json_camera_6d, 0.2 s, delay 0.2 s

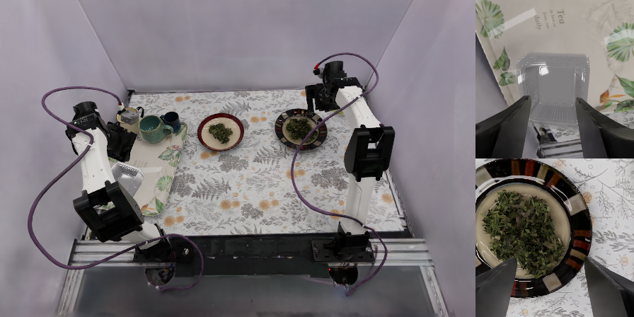R 319 -196 1048, -6 -5 100, 99 -14 5, 66. L -397 -14 895, 5 9 99, 92 39 -8, 44. Camera 944, -2 -51 -86
{"right": {"position": [0.319, -0.196, 1.048], "rotation": [-0.135, -0.989, -0.056, 0.989, -0.138, 0.054], "gripper": 0.066}, "left": {"position": [-0.397, -0.014, 0.895], "rotation": [0.396, -0.916, 0.064, 0.917, 0.391, -0.081], "gripper": 0.044}}

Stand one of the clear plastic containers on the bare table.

{"right": {"position": [0.285, -0.189, 1.047], "rotation": [-0.135, -0.989, -0.059, 0.989, -0.138, 0.051], "gripper": 0.065}, "left": {"position": [-0.397, -0.015, 0.895], "rotation": [0.396, -0.916, 0.064, 0.917, 0.391, -0.081], "gripper": 0.042}}
